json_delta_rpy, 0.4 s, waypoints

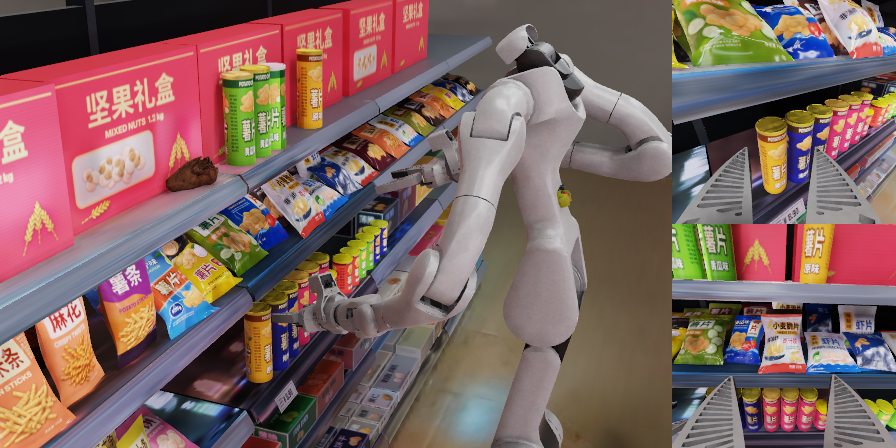R 363 -261 164, 94 -1 -34, 0 -100 3, 119. L 503 49 -102, 78 -50 -37, -55 -84 -1, 82. Camera -270 1664 785, 35 -87 -34, -93 -38 0

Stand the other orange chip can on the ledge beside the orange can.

{"left": {"position": {"x": 43.5, "y": 3.7, "z": -71.3}, "rotation": {"roll": -0.1, "pitch": 0.6, "yaw": 0.1}, "grip": 0.70}}
